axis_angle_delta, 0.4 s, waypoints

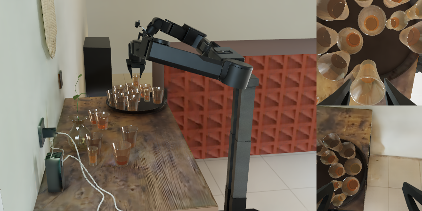R 401 -441 309, 64 9 -77, 14 -99 0, 98. L 436 -198 187, 1 -18 -98, -100 -7 1, 45. Camera 506 1788 737, -9 -94 -34, -100 10 0

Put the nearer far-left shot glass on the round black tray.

right position: 0.0 0.0 0.0; rotation: 0.43 0.33 -0.84 0.2; gripper: 10.0
left position: 0.9 0.1 -1.6; rotation: -0.29 -0.37 -0.88 0.8; gripper: 3.4
